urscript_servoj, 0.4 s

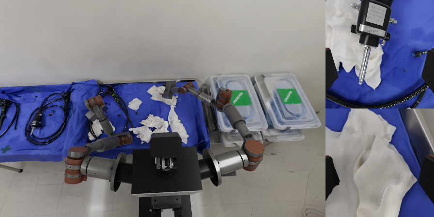R joints -20 84 8 -35 80 29 -42, 705 -22 91, 53 51 -68, 85 -32 42, 72. L joints -121 -106 72 -120 31 128 -21, 452 465 144, 24 3 -97, 66 -74 14, 72. Camera -174 22 1321, 49 -3 -87, -5 -100 0
servoj([-0.3495, 1.4606, 0.1449, -0.6056, 1.4046, 0.4993, -0.7309]) # right
rq_move(0) # right
servoj([-2.1186, -1.8572, 1.2576, -2.0896, 0.5341, 2.2293, -0.3690]) # left
rq_move(0) # left

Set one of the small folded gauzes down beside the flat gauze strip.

servoj([-0.4140, 1.5007, 0.3186, -0.4694, 1.5119, 0.4903, -1.0495]) # right
servoj([-2.1147, -1.8625, 1.2614, -2.0922, 0.5374, 2.2283, -0.3705]) # left
